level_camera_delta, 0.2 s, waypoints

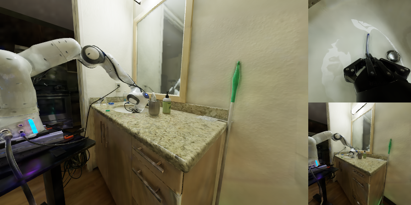R -211 324 978, -42 78 47, 82 11 56, 9. Camera 202, 0 14 99, 100 -3 0

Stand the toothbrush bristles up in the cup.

R508439480505488487491
